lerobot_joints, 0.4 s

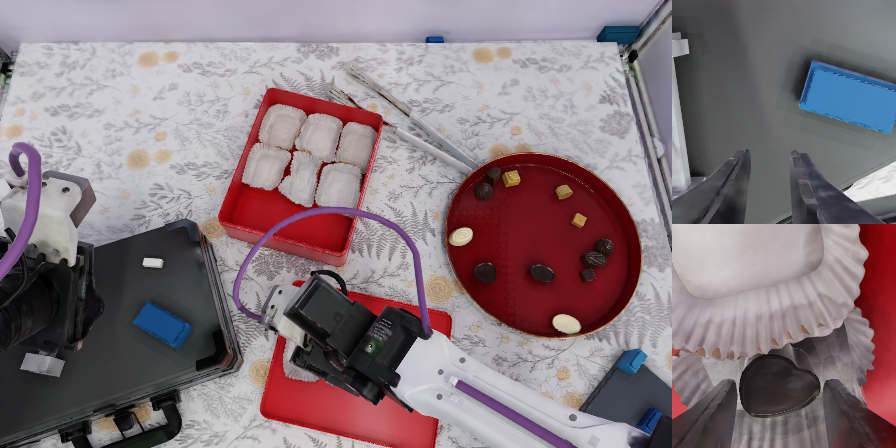R joints 52 104 65 -35 -4 -11, 210 -26 29, 12 26 -96, 89 -45 -1, 41. L joints -11 70 75 -64 2 4, 259 256 229, 51 -13 -85, -25 -97 -1, 17. Camera 146 -1 755, 34 -2 -94, -3 -100 1
{"right_j1.pos": 51.8, "right_j2.pos": 104.3, "right_j3.pos": 65.2, "right_j4.pos": -35.0, "right_j5.pos": -4.1, "right_j6.pos": -10.6, "right_grip.pos": 46, "left_j1.pos": -10.5, "left_j2.pos": 69.7, "left_j3.pos": 75.4, "left_j4.pos": -64.4, "left_j5.pos": 2.1, "left_j6.pos": 4.0, "left_grip.pos": 19}

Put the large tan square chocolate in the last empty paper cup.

{"right_j1.pos": 51.8, "right_j2.pos": 101.5, "right_j3.pos": 70.1, "right_j4.pos": -42.7, "right_j5.pos": -3.9, "right_j6.pos": -10.4, "right_grip.pos": 45, "left_j1.pos": -10.5, "left_j2.pos": 69.7, "left_j3.pos": 75.4, "left_j4.pos": -64.4, "left_j5.pos": 2.1, "left_j6.pos": 4.0, "left_grip.pos": 20}
